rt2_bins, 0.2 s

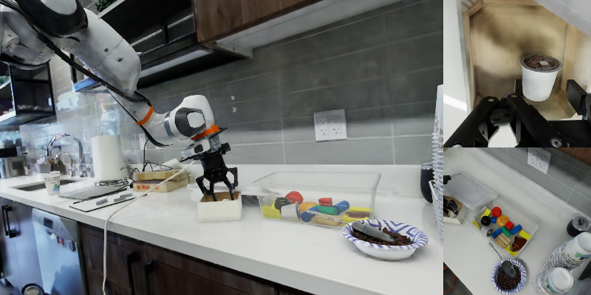R 656 -15 56, 10 -15 -98, 50 -85 18, 54. Camera 0 -520 279, 80 60 -6, 59 -80 -10

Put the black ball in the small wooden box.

0 126 131 157 125 126 153 99
